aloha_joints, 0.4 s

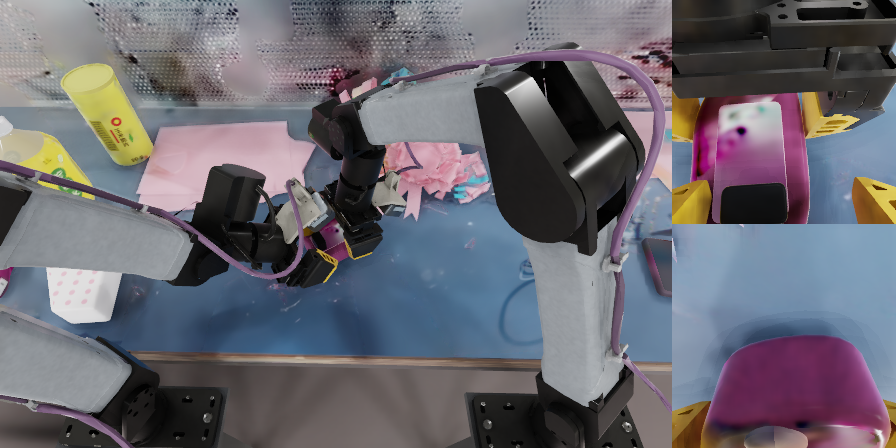R joints 39 122 88 -56 -11 100, 291 6 23, -12 16 -98, -87 -49 2, 69. L joints -29 85 23 20 29 20, 250 43 51, 34 -73 -59, -89 -46 5, 69. Camera -77 3 562, 59 3 -81, 2 -100 -2
[-0.498, 1.479, 0.404, 0.344, 0.499, 0.340, 0.74, 0.673, 2.134, 1.540, -0.971, -0.195, 1.737, 0.75]

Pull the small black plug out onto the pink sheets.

[-0.497, 1.489, 0.419, 0.360, 0.455, 0.337, 0.73, 0.678, 2.204, 1.529, -0.951, -0.186, 1.753, 0.31]
